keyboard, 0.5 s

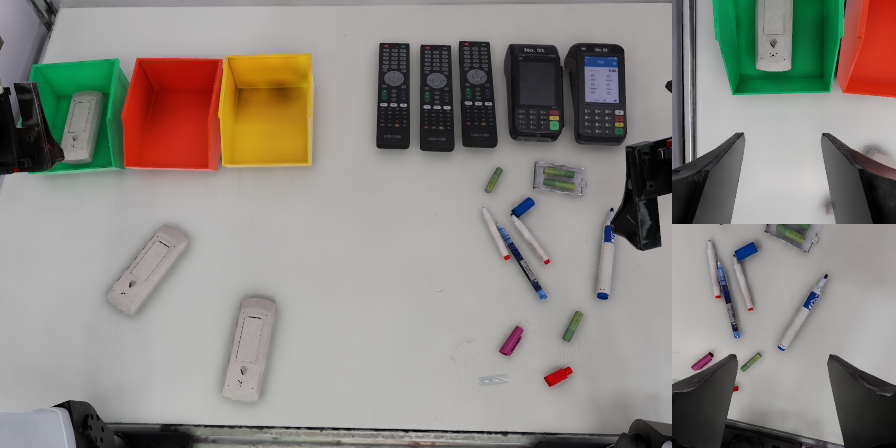R 322 528 250, -14 83 54, 97 0 24, 74. L -412 561 367, -4 76 65, 100 1 4, 63. Camera 703, -3 91 42, 100 4 0

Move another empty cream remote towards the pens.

L> d57 r3 s83 k7 e20 j3 z11
